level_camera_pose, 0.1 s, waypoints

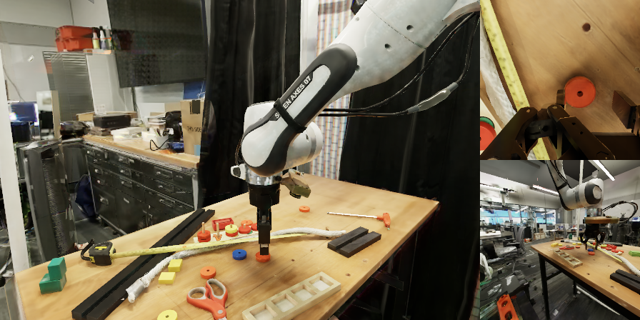R 49 367 642, 1 100 1, -8 1 -100, 50. Camera 407, -1 22 97, 100 3 0
R512592411501600501492501400050

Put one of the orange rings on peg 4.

R511592412500600500492500400050
